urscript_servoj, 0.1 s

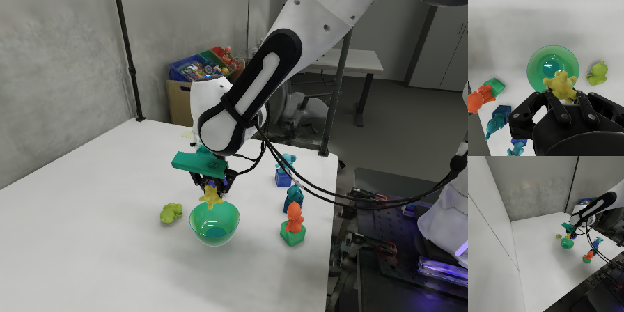R joints 23 37 -17 -113 20 146 84, 606 64 147, 0 2 -100, 100 -1 0, 39. Camera 355 572 641, 29 -79 -53, -94 -35 0
servoj([0.3964, 0.6421, -0.2907, -1.9674, 0.3494, 2.5518, 1.4693])
rq_move(142)

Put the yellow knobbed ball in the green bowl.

servoj([0.4298, 0.6497, -0.2866, -2.0107, 0.3397, 2.6064, 1.4998])
rq_move(254)
